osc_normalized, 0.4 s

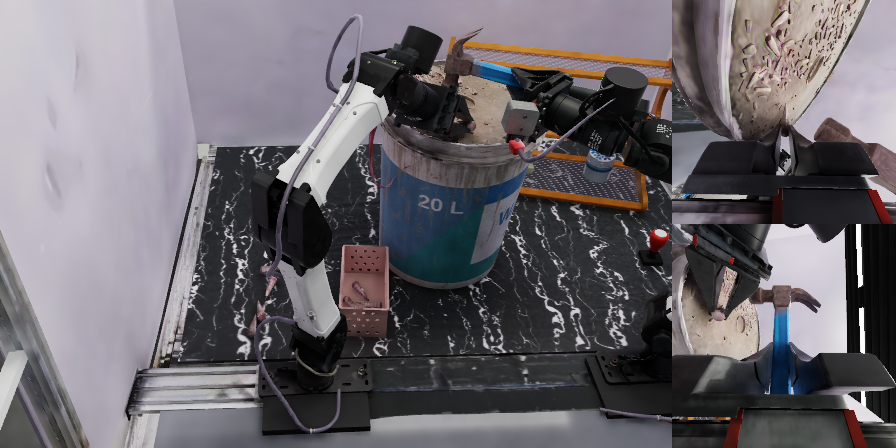R 221 -25 469, 68 73 7, 1 -11 99, 25. L 238 44 382, 55 -54 -63, 54 -34 77, 14. Camera -738 297 997, 76 -3 -65, -4 -100 0

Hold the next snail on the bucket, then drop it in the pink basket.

[-0.020, -0.059, -0.039, 0.039, -0.092, 0.030, 1.00, -0.068, 0.149, 0.170, -0.023, -0.131, 0.002, 1.00]
